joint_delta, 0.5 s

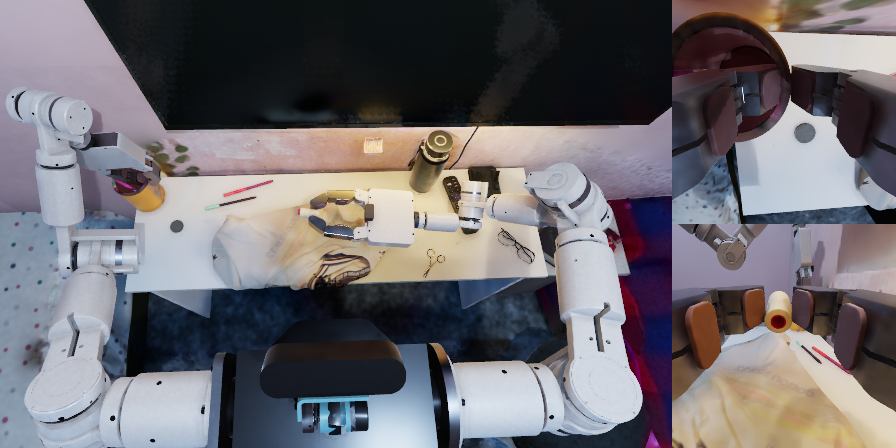R joints -13 76 -49 -61 62 -66 24, 461 50 176, 8 99 9, 100 -8 1, 26. L joints -143 -72 102 -87 -33 125 -18, 603 528 110, 14 -9 -99, -2 -100 8, 17. Camera 41 -1 1181, 36 -2 -93, -3 -100 0

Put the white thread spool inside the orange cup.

R505499500489503507494499 L516536539451423504715499
